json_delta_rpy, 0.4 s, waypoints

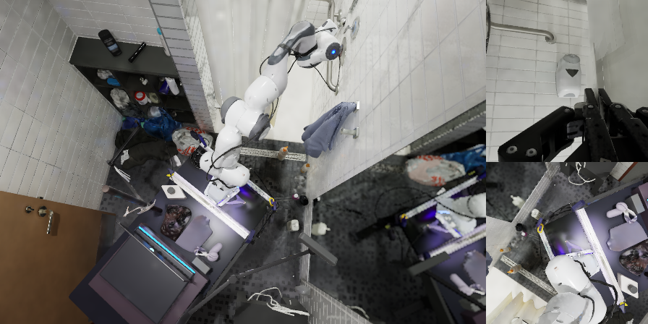R 778 104 954, 55 61 -57, -74 68 1, 4. Camera -202 -278 2084, 21 17 -96, 63 -78 0

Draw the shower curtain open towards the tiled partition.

{"arm": {"position": {"x": -22.3, "y": 57.5, "z": -2.8}, "rotation": {"roll": -0.6, "pitch": -0.5, "yaw": 6.3}, "grip": 0.00}}
